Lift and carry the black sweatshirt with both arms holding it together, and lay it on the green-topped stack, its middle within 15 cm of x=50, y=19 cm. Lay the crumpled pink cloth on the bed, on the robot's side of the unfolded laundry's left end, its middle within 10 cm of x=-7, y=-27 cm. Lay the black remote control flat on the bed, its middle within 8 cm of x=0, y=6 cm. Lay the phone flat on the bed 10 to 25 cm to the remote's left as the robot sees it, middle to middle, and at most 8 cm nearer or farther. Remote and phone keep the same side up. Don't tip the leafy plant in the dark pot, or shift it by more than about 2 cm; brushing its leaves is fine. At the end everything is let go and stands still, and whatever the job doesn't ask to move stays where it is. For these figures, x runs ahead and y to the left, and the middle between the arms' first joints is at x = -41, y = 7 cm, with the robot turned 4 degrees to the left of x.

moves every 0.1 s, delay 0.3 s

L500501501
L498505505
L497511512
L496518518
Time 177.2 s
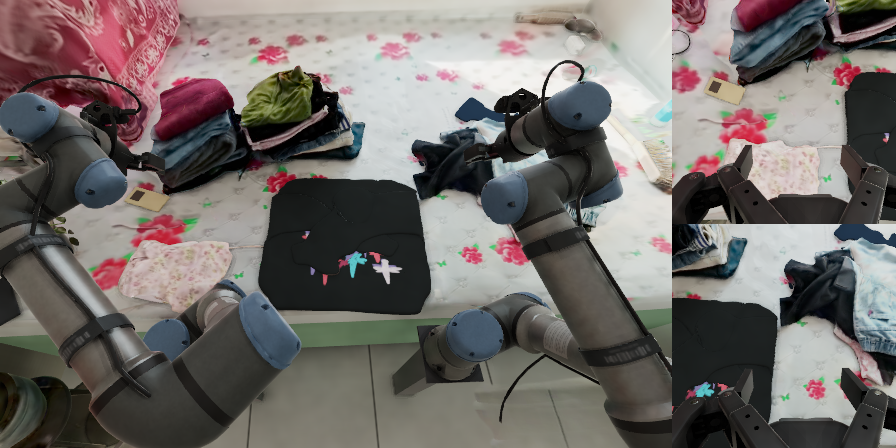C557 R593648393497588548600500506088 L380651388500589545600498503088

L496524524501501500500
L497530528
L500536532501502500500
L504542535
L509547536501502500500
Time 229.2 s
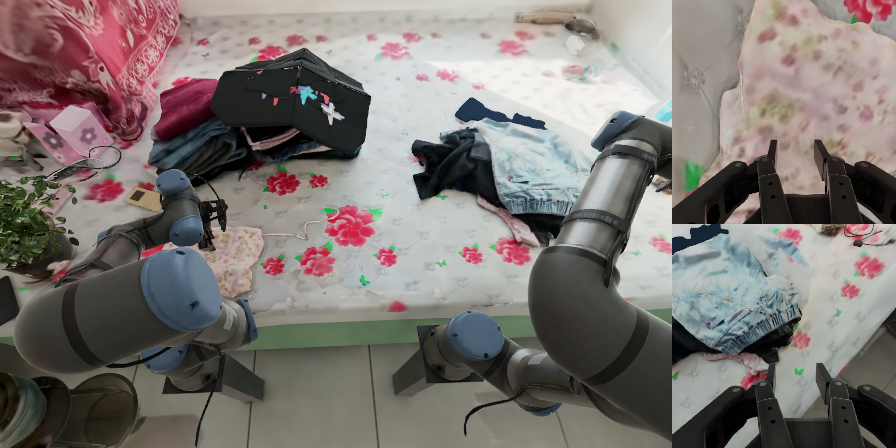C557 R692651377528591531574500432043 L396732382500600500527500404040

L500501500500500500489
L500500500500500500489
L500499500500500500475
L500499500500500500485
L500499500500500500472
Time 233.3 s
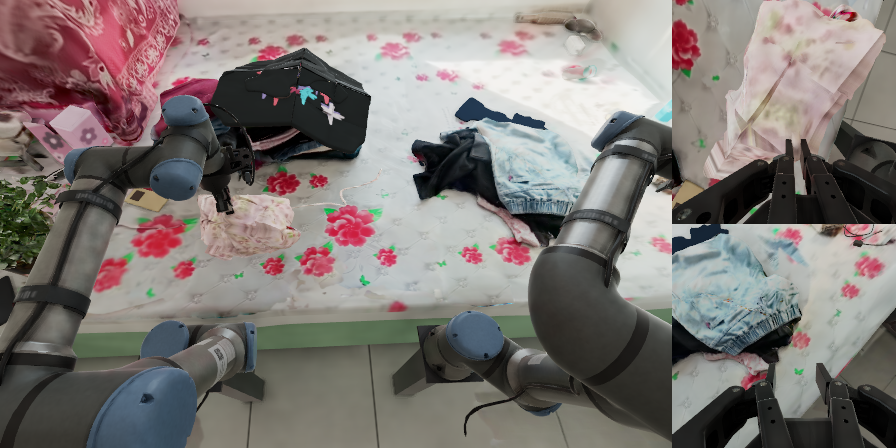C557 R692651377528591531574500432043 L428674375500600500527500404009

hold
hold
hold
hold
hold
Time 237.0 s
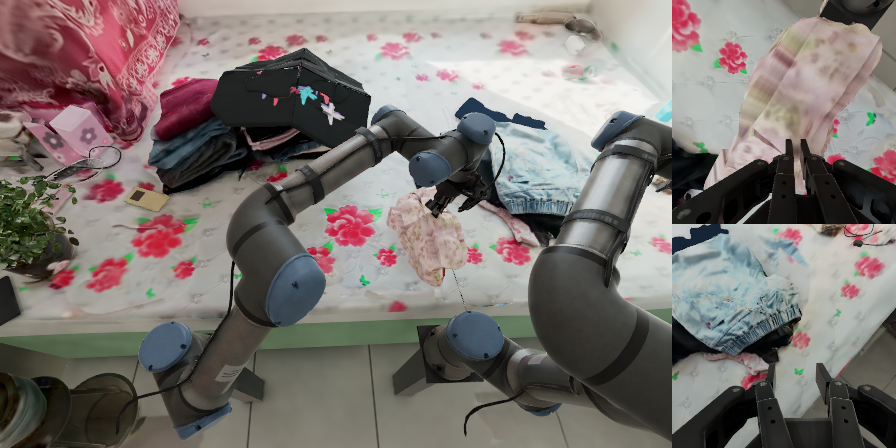C557 R692651377528591531574500432043 L576693380500600500419500441009

L500502500
L500502500
L500502500
hold
hold
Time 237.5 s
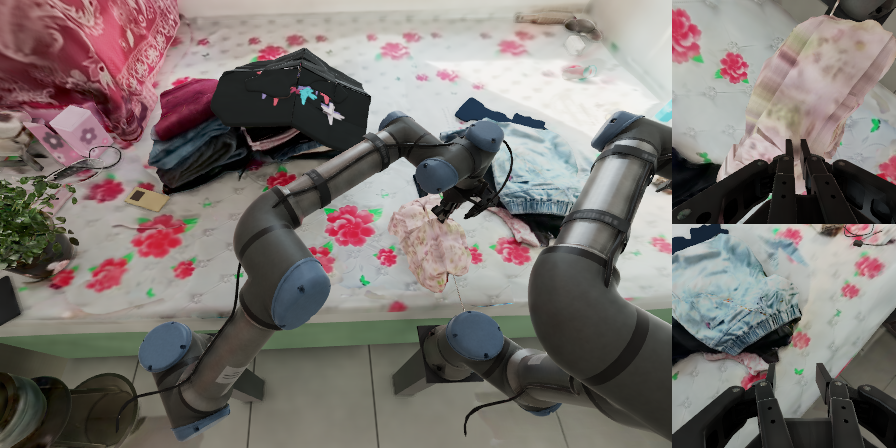C557 R692651377528591531574500432043 L577693379500600500419500441009

hold
L500507500
L499513500
L500517500
L500515500
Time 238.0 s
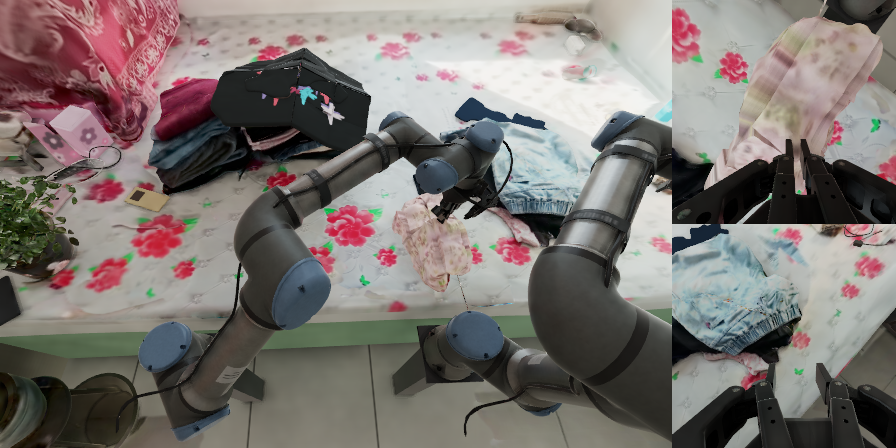C557 R692651377528591531574500432043 L577695379500600500419500441009

L500513500
L499515500
L500514500
L500507500
L500508500
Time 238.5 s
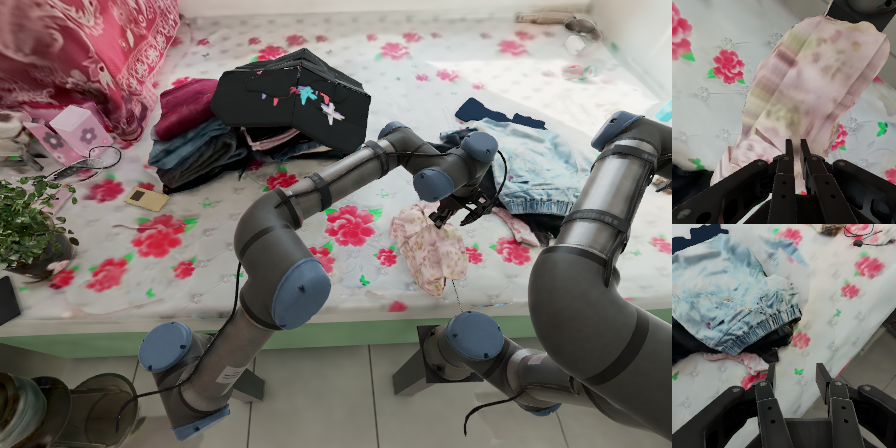C557 R692651377528591531574500432043 L577702379499600499419499441009

L500511500
L500514500
L500515500
L500516500
L500516500
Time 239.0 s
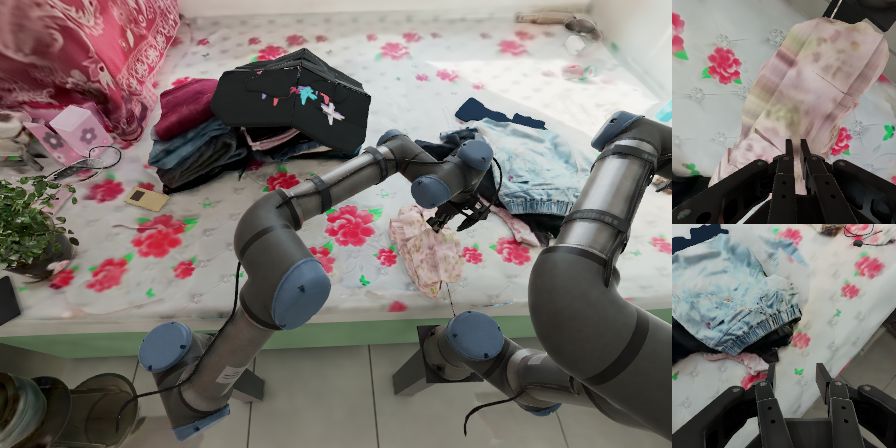C557 R692651377528591531574500432043 L577708379500600500419500441009

L500515500
L500511500
L500510500
L500510500
L500511500
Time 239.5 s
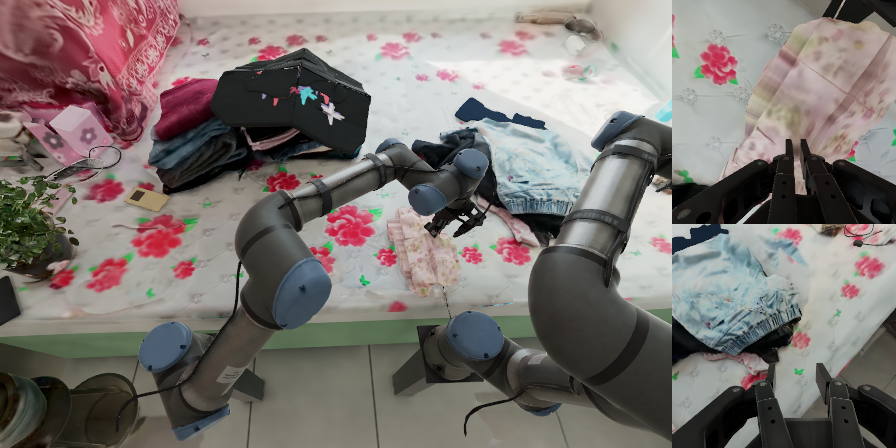C557 R692651377528591531574500432043 L577714379500600500419500441009

L500510500
L500509500
L500508500
L500507500
L500507500
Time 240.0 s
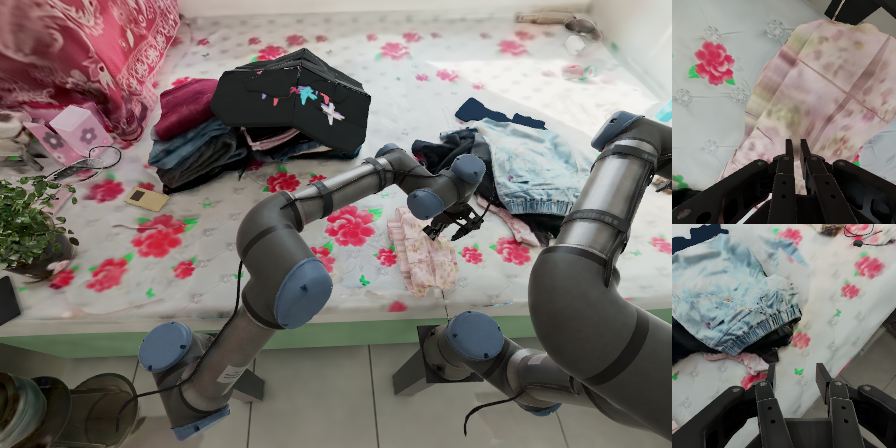C557 R692651377528591531574500432043 L577718379500600500419500441009

L500507500
L500506500
L500505500
L500505500
L500504500
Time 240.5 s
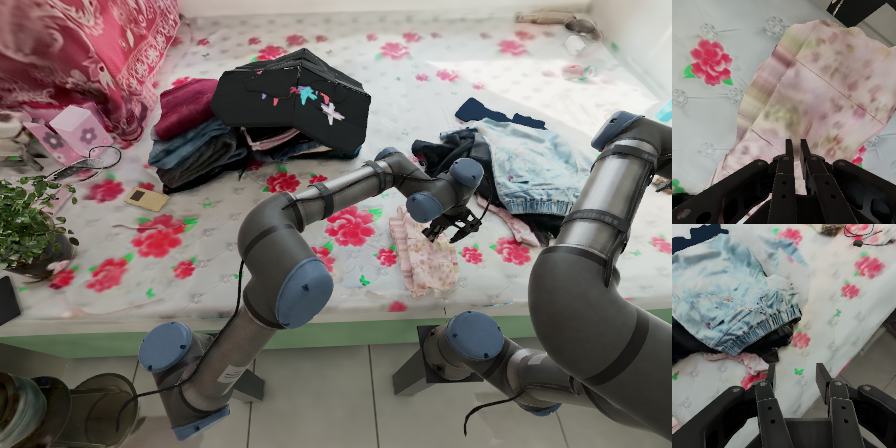C557 R692651377528591531574500432043 L577721379500600500419500441009

L500504500
L500504500
L500504500
L500503500
L500503500
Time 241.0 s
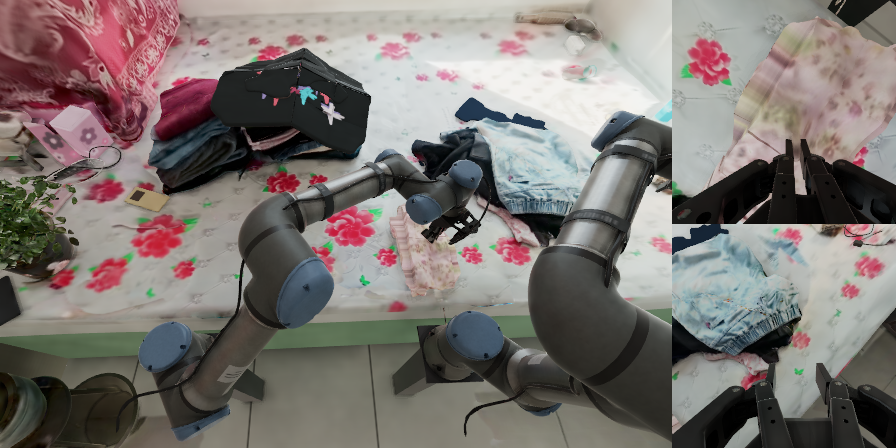C557 R692651377528591531574500432043 L577723379500600500419500441009

L499504500
L499504500
L500503500
L500502500
L500502500
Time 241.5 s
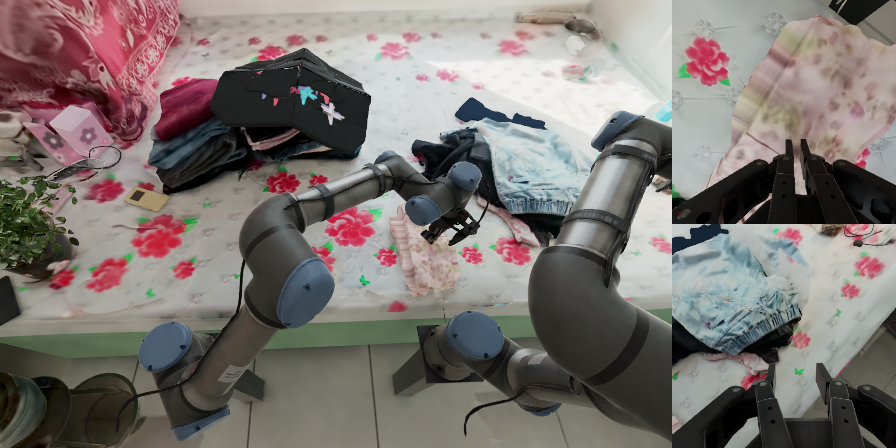C557 R692651377528591531574500432043 L577724379500600500419500441009

L500502500
hold
hold
hold
hold
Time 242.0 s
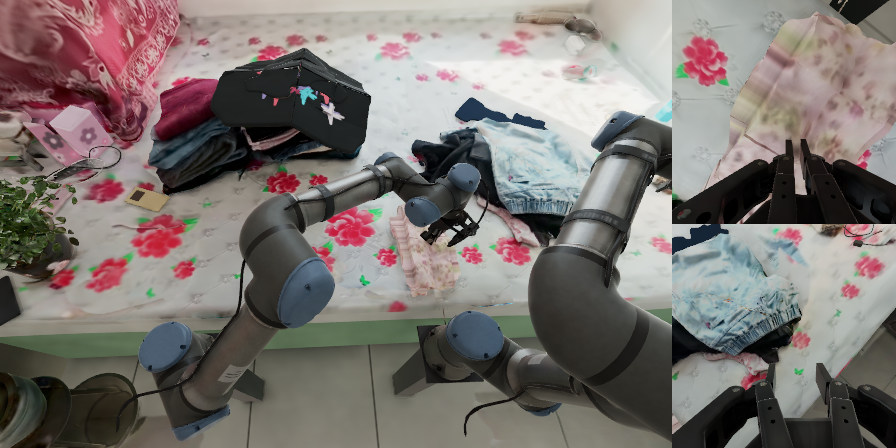C557 R692651377528591531574500432043 L577725379500600500419500441009

hold
L500500500500500500534
L500500500500500500534
L500500500500500500534
L500500500500500500524
L500500500500500500512
hold
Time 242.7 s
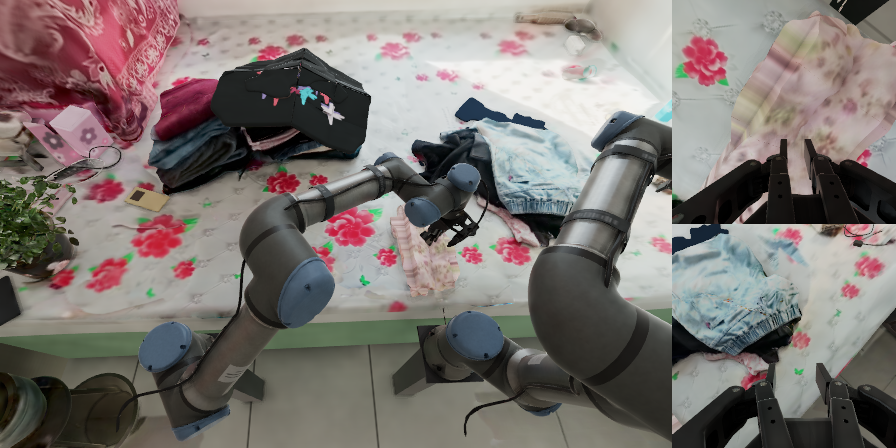C557 R692651377528591531574500432043 L577725379500600500419500441037

hold
hold
hold
hold
hold
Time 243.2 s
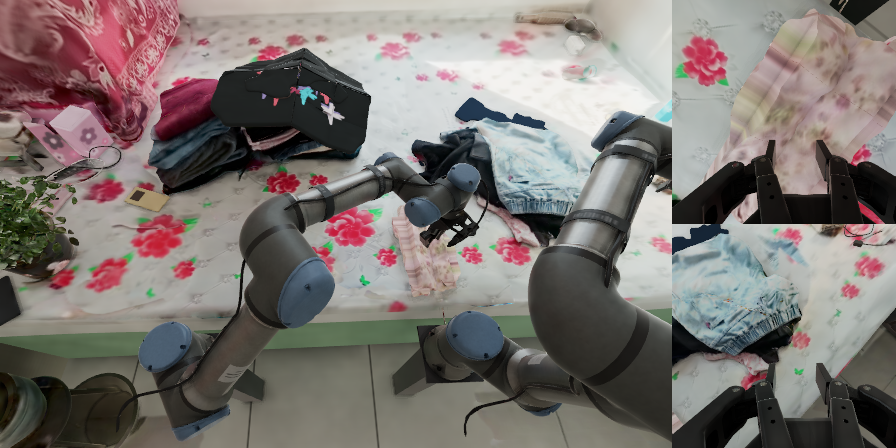C557 R692651377528591531574500432043 L577725379500600500419500441043

hold
L500494500500500500540
L500488500500500500540
L500482500500500500540
L501479501500500500532
L501479501500500499520
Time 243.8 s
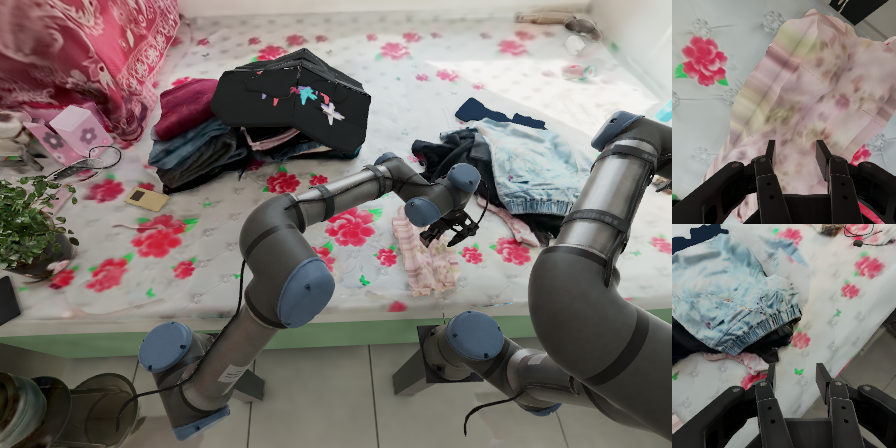C557 R692651377528591531574500432043 L577724379499600499419499441056

L501480501501500499508
L500481500
L500483501
L501488500
L501493500
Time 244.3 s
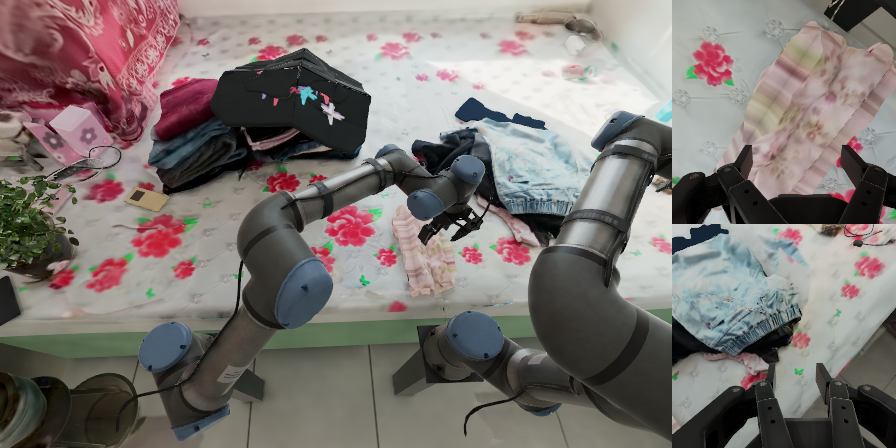C557 R692651377528591531574500432043 L577717379500600500419499441088

L500496500
L500496500
L500497500
hold
hold
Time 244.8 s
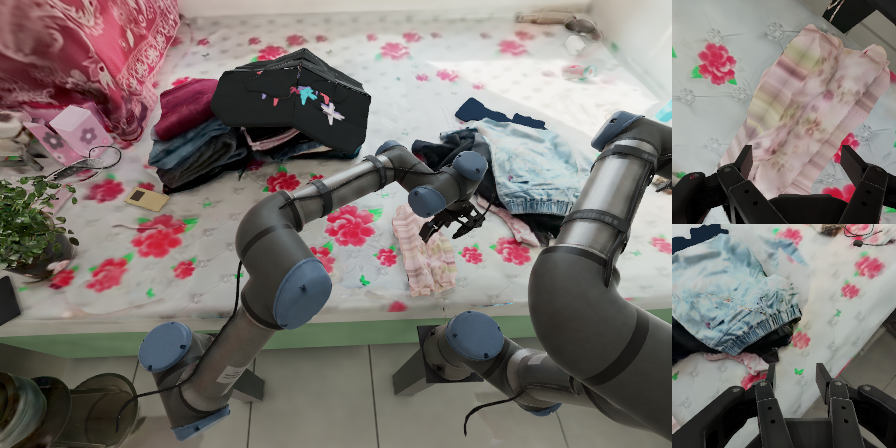C557 R692651377528591531574500432043 L577714379500600500419500441088

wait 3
L497498504
L487493514500496500500
L472485529500490499500
L455477545501483498500
L439470556501478498500
L421464564502474497500
L404460567502469497500
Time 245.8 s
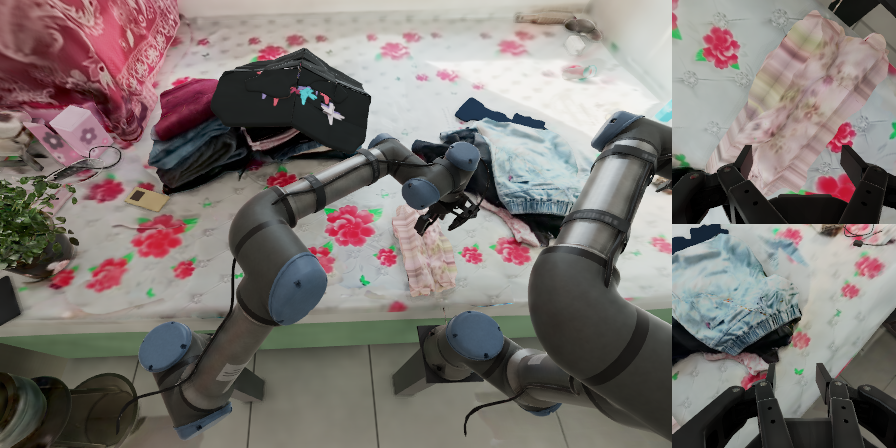C557 R692651377528591531574500432043 L569709388501600501425501433088

L389457567503465496500
L375456562502461496500
L362455553503459495500
L352456540503456495500
L404474521503472497500
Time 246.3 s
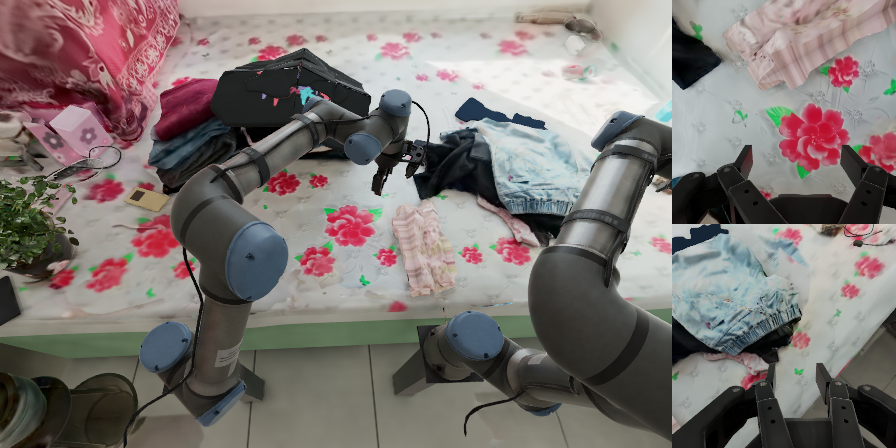C557 R692651377528591531574500432043 L519689422505600506474507404088

L400476511503470497500
L385476502503464496500
L398478501503468496500
L404482490503469496500
L393485478504463496500
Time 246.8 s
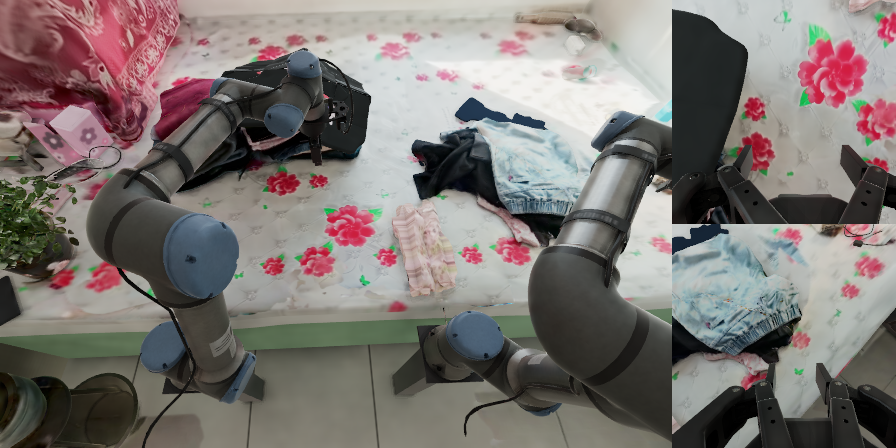C557 R692651377528591531574500432043 L464674433505599515531512406088

L356482460505448495500
L371488447507449495500
L383495437507450496500
L398502431507450496500
L412508428507451496500
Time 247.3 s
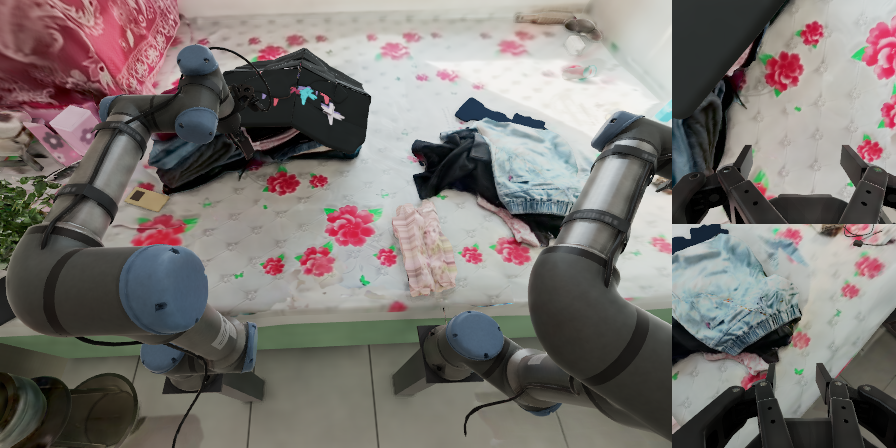C557 R692651377528591531574500432043 L411668419499597524583514447088

L426514427508453496500
L440518429508456497500
L451522433508458497500
L461524439508460498500
L469526445508463498500
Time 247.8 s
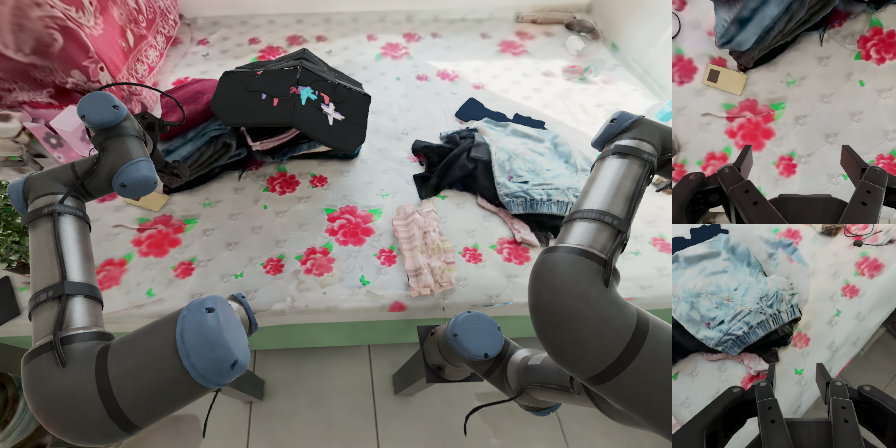C557 R692651377528591531574500432043 L376671391486594529599511513088

L475525452507467499500
L480524459506472499500
L485522467505476499500
L489518474504481499500
L492514482503486500500
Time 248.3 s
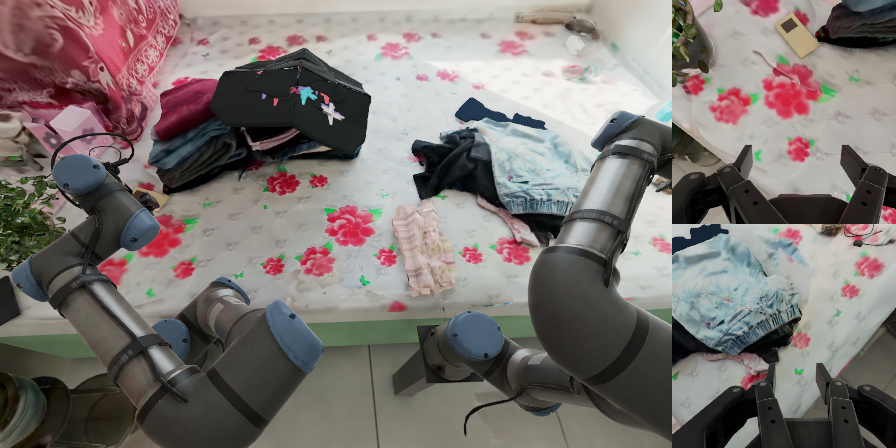C557 R692651377528591531574500432043 L361682366471592528576503565088

L495509489502492500500
L498504495501497500500
hold
hold
hold
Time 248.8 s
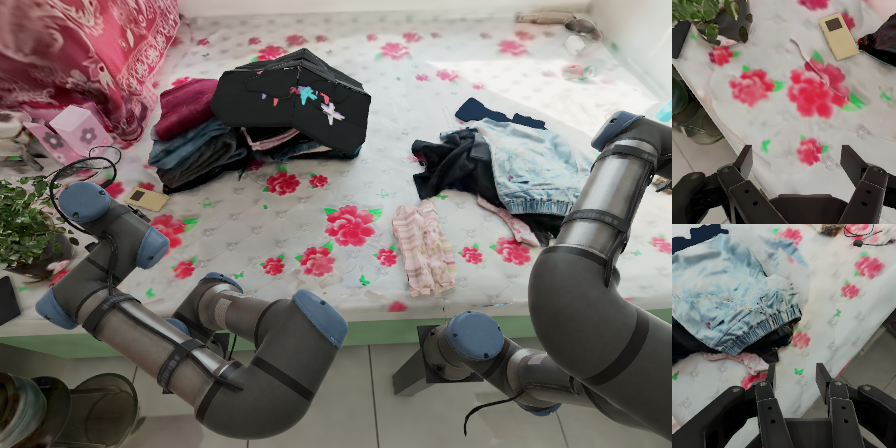C557 R692651377528591531574500432043 L357688358466590526561500579088

hold
L499500502
L496498504500499499500
L491494509499498497500
L484489514499498496500
L479488520499497495500
L473488525500497495500
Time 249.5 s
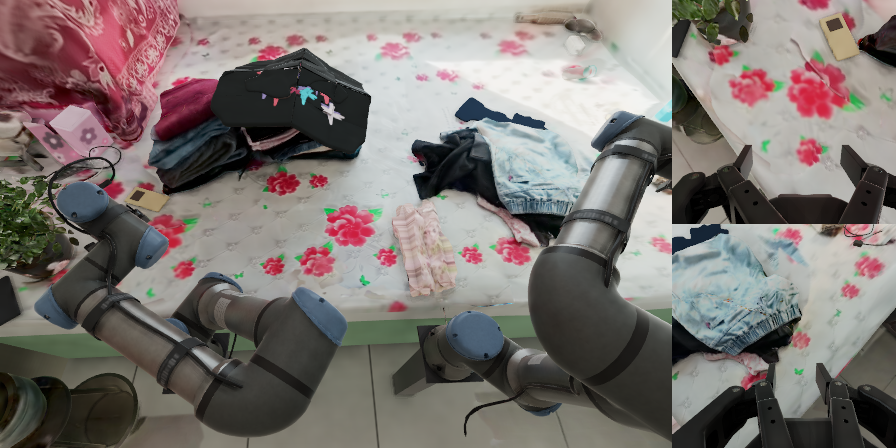C557 R692651377528591531574500432043 L356687360467591526560499580088

L468491531499496494500
L463494537499496493500
L460500544498495492500
L457506549498495492500
L455514554497495492500
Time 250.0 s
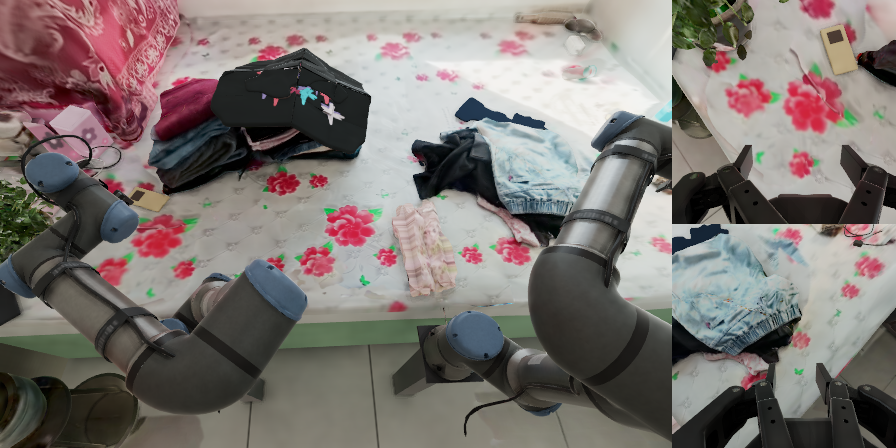C557 R692651377528591531574500432043 L342683374476595522555495584088

L455523558496494492500
L456533562496494492500
L459542564496494492500
L463551564496495493500
L468557562495495493500
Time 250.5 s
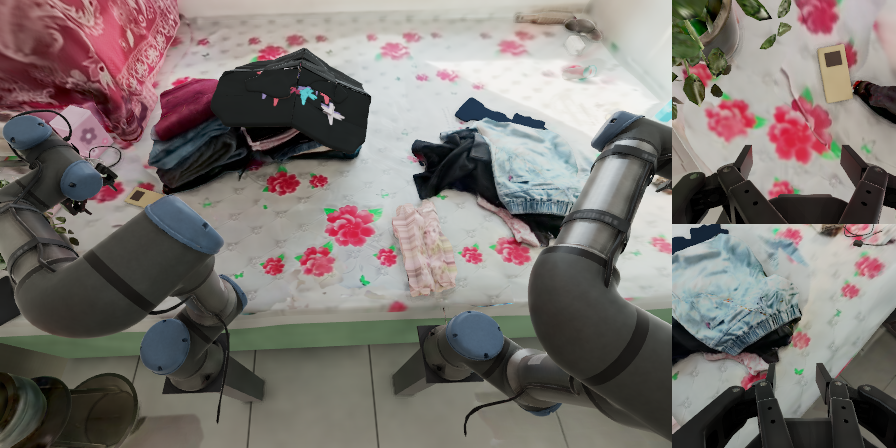C557 R692651377528591531574500432043 L325691398486598515547493588088

L474563559495495494500
L479565555495495495500
L485565549495495496500
L489561542496496496500
L493556535496496497500
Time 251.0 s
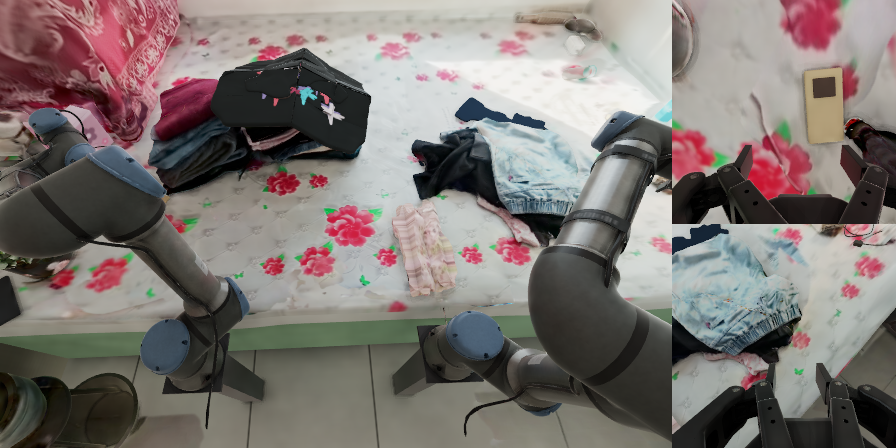C557 R692651377528591531574500432043 L311720428496600506538496592088

L496548529497497497500
L498536521497498498500
L499522512
L500510505
L500502502
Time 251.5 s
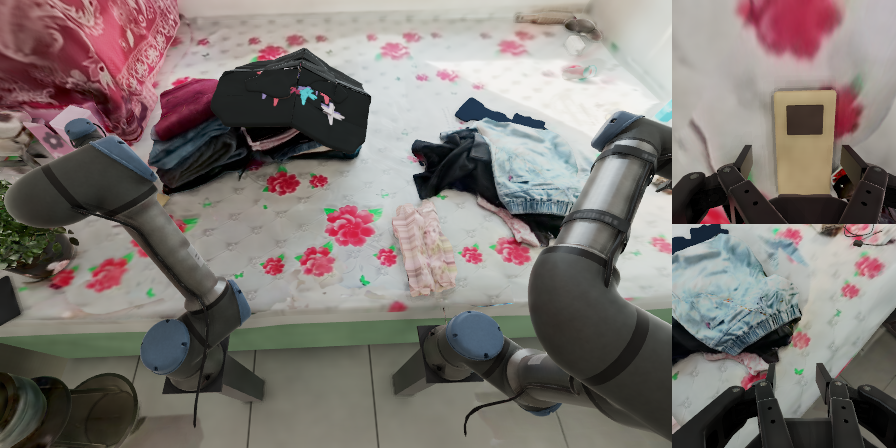C557 R692651377528591531574500432043 L309742442500600500533500594088

hold
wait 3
L499505502500499500500
L498509503
L498508503
L499507502
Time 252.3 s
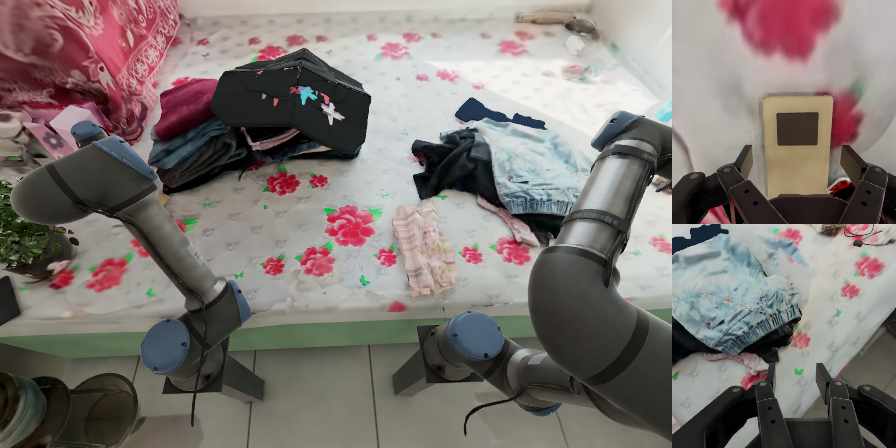C557 R692651377528591531574500432043 L309744443500600500533500594088

L500507501
L500507501
L501508500
L501508500
L501509499
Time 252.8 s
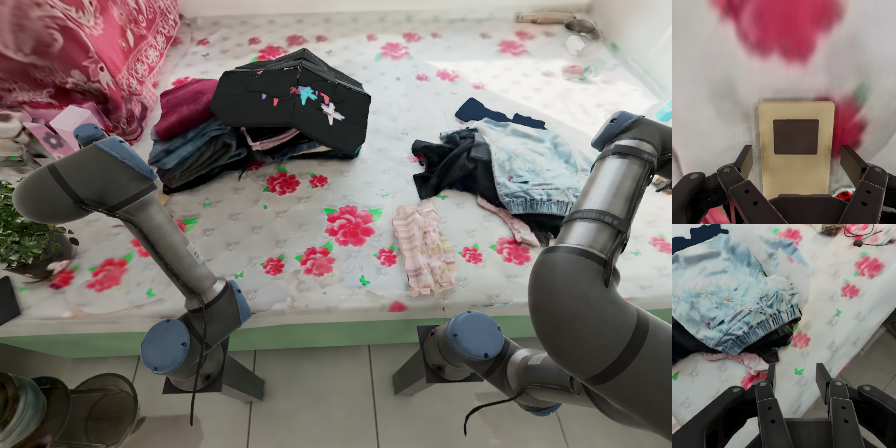C557 R692651377528591531574500432043 L309747444500600500532500595088

L500505499
L500503499
hold
L500500500500499500485
L500499500500499500485
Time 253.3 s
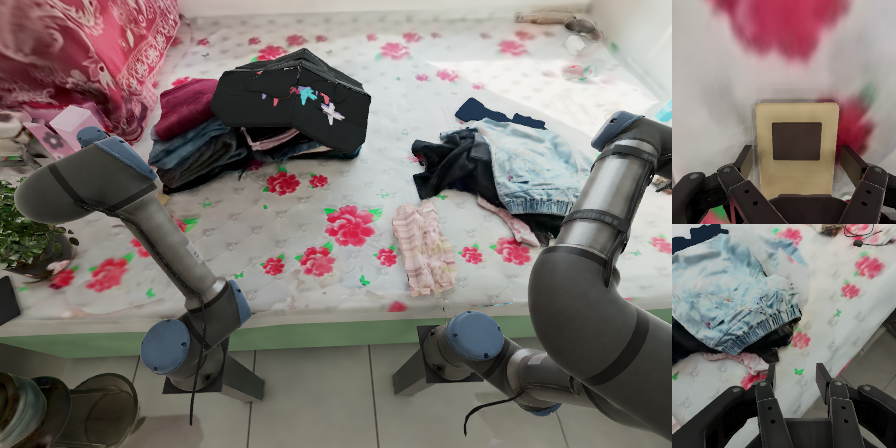C557 R692651377528591531574500432043 L309750444500600500532500595088

L500498500500499500473
L500498500500500500485
L500495500500500500485
L500492500500500500485
L500486500
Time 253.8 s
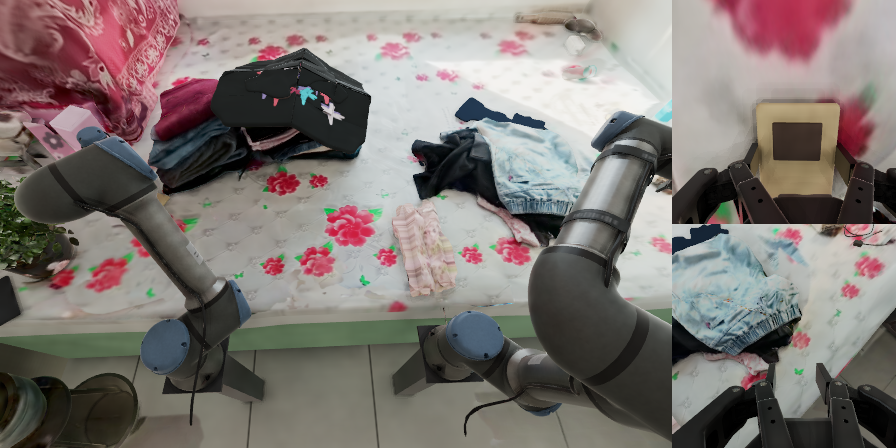C557 R692651377528591531574500432043 L309750444500600500532500595076

L499482501
L499485501
L499491501
L499496501
L499497501
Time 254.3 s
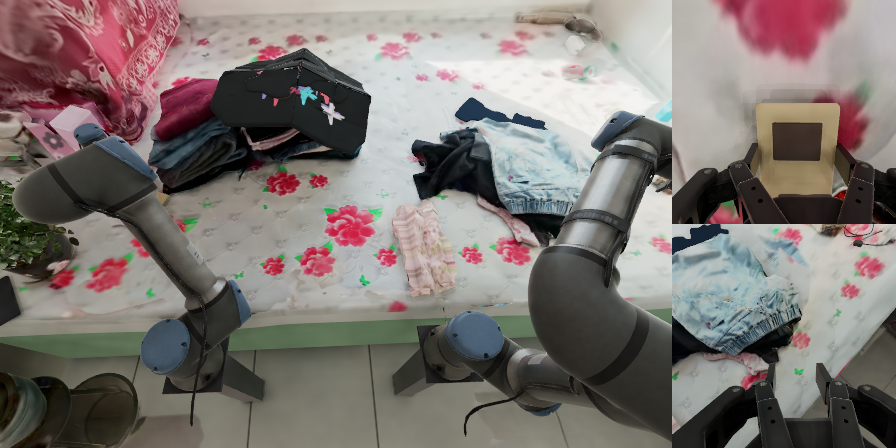C557 R692651377528591531574500432043 L309745443501600499532500595076

L499497501
L500498500
hold
hold
hold
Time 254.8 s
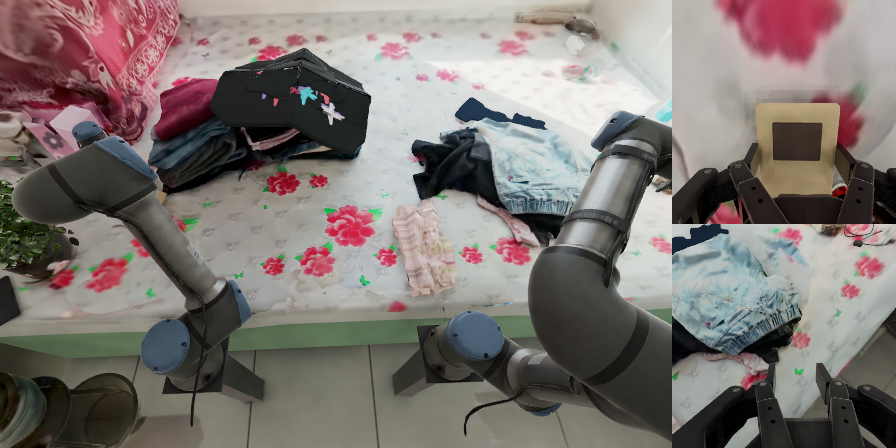C557 R692651377528591531574500432043 L309744444500600500532500595076

hold
L500499497500501500490
L502495489500504500490
L504489476500509500490
L508483463500514500490
L511480453500517500490
L516479445500520500490
L520480439500522500490
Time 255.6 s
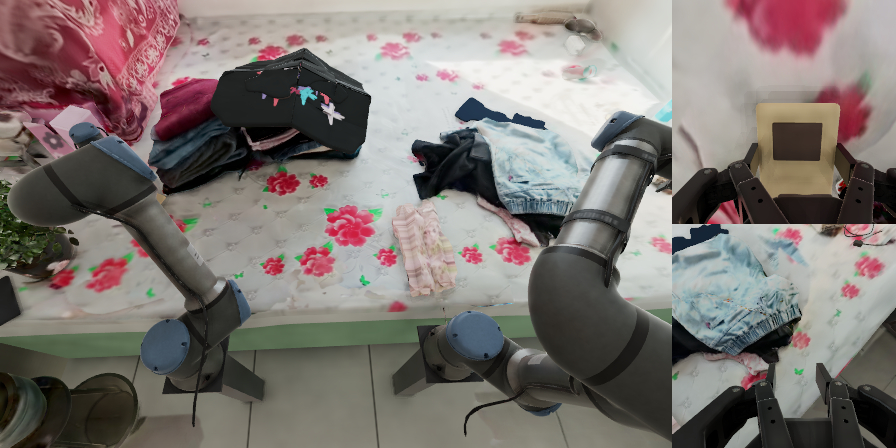C557 R692651377528591531574500432043 L310741436501600500541500591076

L525482435501524500490
L529486434501524500490
L532489436500524500490
L534494439500524500490
L533497444500522501490
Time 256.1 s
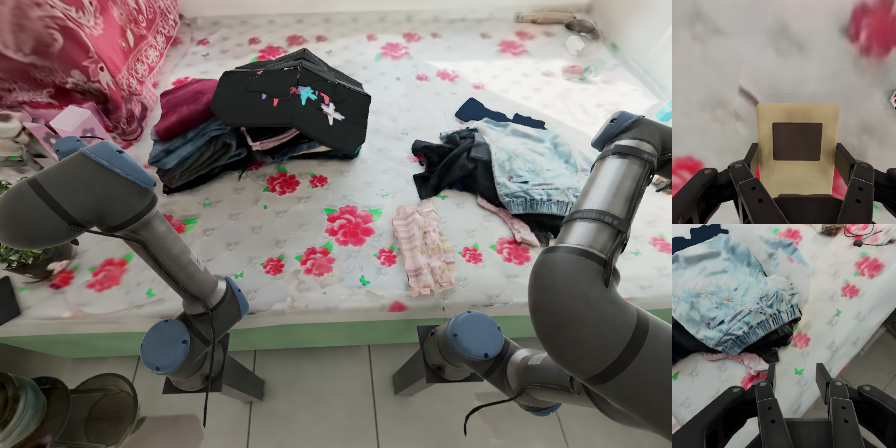C557 R692651377528591531574500432043 L319733408501600500570499572076

L532501451500520500490
L528503461500516500490
L522503470500512500490
L513503482500507500490
L505501493500503500490
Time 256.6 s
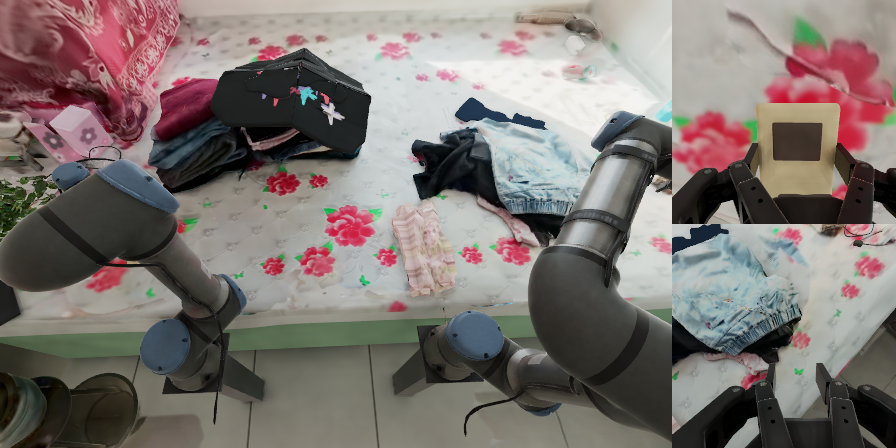C557 R692651377528591531574500432043 L333731383500600500590500544076

L501501498
hold
hold
hold
hold
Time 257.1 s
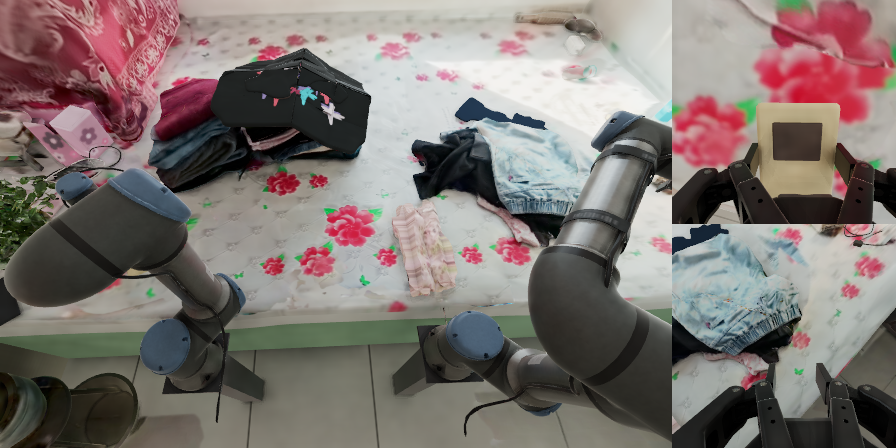C557 R692651377528591531574500432043 L336732378500600500592500539076

L503501503
L511502511500502500490
L523503524500504500490
L537504535500506500490
L550505544500507500490
L564507548500509500490
L576508550500510500490
L588508547500511500490
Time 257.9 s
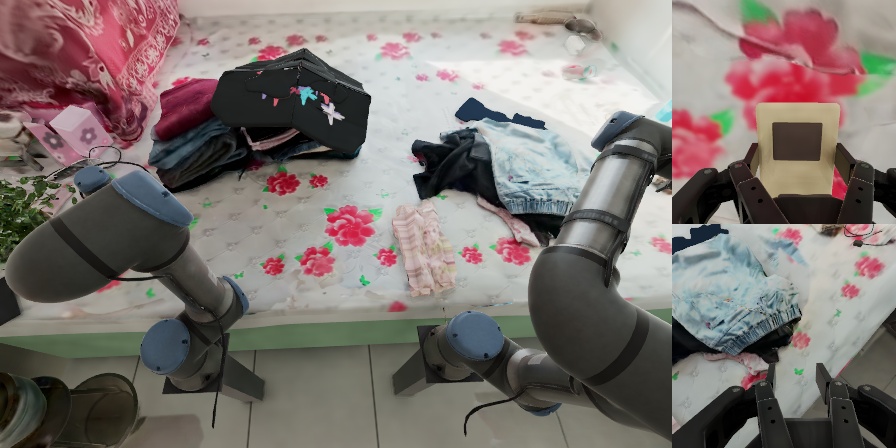C557 R692651377528591531574500432043 L349733389500600500594500533076

L597509542500511500490
L605510535500511500490
L608511526500511500490
L609511516500511500490
L605511506500510500490
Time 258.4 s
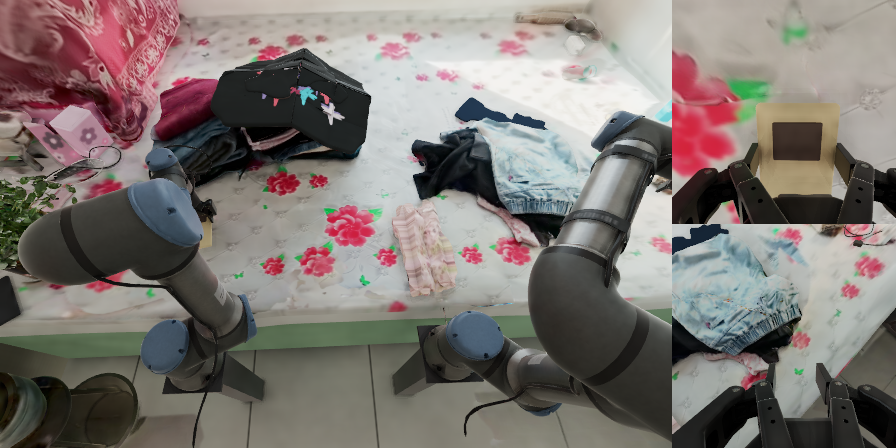C557 R692651377528591531574500432043 L390737408500600500599500516076

L598510498500509500490
L586509492500508500490
L572507489500507500490
L554506489500505500490
L533504493500503500490
